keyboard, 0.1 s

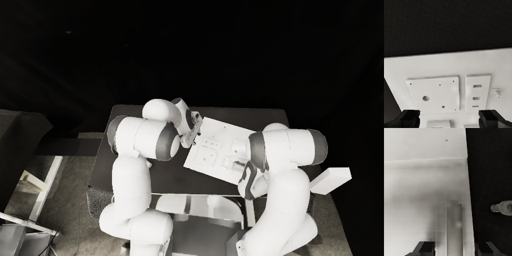R 323 1128 474, 7 98 16, 93 0 -37, 37. L 32 1040 651, 39 90 -18, 41 0 91, 57. Camera 1152, 1 82 57, 100 -1 0

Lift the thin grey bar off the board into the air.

R> x1 L> x1
